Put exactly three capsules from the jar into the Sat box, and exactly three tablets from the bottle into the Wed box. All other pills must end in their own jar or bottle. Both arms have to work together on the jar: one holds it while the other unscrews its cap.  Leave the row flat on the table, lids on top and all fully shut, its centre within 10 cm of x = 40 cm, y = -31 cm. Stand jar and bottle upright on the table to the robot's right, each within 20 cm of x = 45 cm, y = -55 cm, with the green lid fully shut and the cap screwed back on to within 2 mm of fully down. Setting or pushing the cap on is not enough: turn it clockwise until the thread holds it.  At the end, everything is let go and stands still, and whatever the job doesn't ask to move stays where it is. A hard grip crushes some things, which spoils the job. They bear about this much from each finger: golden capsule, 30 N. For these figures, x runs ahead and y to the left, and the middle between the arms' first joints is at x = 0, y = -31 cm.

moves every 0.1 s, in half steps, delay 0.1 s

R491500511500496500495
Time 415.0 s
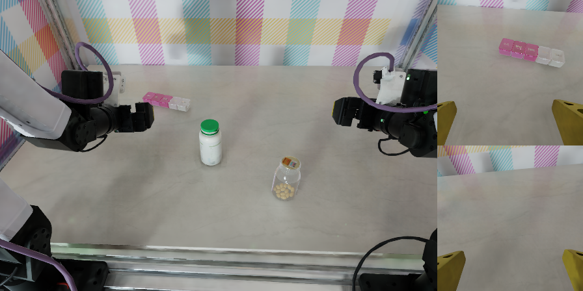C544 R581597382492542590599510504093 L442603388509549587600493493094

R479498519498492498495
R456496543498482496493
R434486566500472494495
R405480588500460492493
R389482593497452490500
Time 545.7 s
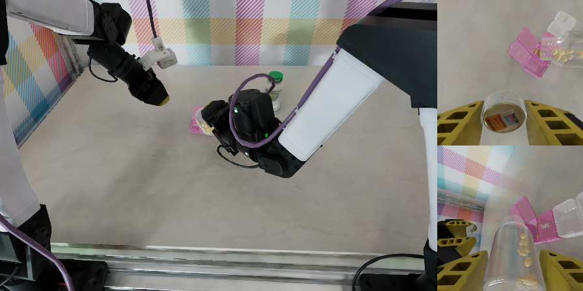C544 R494601378454531583550587495048 L464598395551582526548499412038

R457476485503486516490 L496502500
R457474487503486516490
R461476486505486514490
R469476490505490512490 L504498502
R480482495505492510490 L504498502
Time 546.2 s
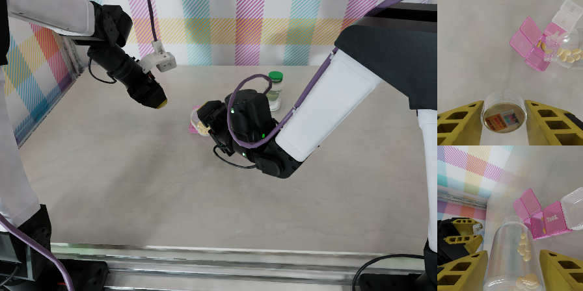C544 R491600377451530582547588496048 L463599395548584526549499413038

R488486499504496506490
R496490502 L502496502
R500496502
hold
hold
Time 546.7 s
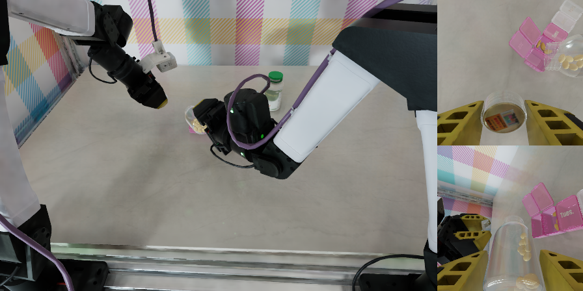C544 R489598376448527581544590499048 L463599395548584526548499413038

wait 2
R508504500498498500490
R512508499498494500490
R518510499498492500490
R524514499498488500490
R528520498496488498490
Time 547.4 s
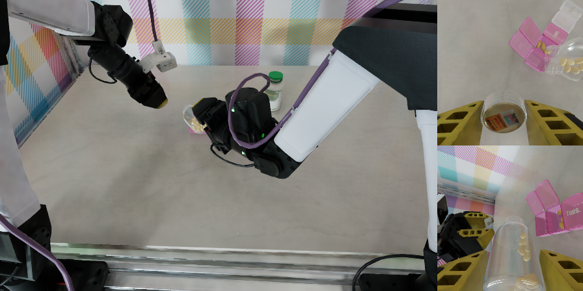C544 R488597376445526579542591500048 L463599395548584526549499413038

R528524496496486498490
R520524495496484498490
R518524493498484498490
R516526493498486496490
R515524491498488494490
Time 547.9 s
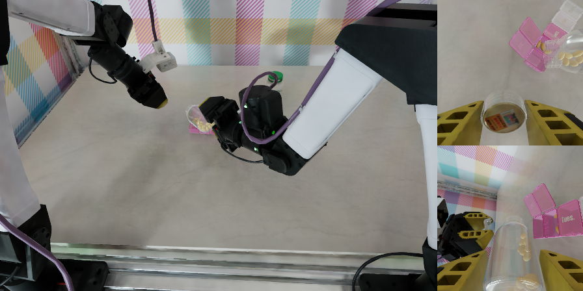C544 R491598378438525575539592501048 L463599395548584526549499413038

R513520491498492494490
R513518491500494494490
R515518491500496492490
R518518493500498492490
R518520495500500492490
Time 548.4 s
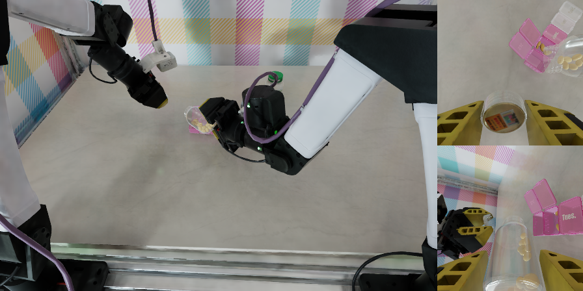C544 R490599377435525572538593502048 L463599395549583526549499413038

R516516497500500494490
R508508498
R504504498
hold
hold
